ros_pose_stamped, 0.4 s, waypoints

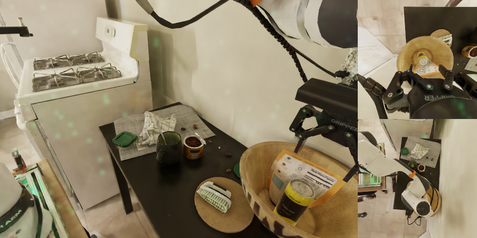R 515 -450 259, -1 0 -100, 17 99 0, 84. Camera 131 -425 522, 60 60 -54, 72 -70 2
pose: {position: {x: 0.5150, y: -0.4497, z: 0.2590}, orientation: {x: -0.086, y: -0.996, z: 0.001, w: 0.004}}
gripper: {position: 0.0844}

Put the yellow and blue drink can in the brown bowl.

finished: true
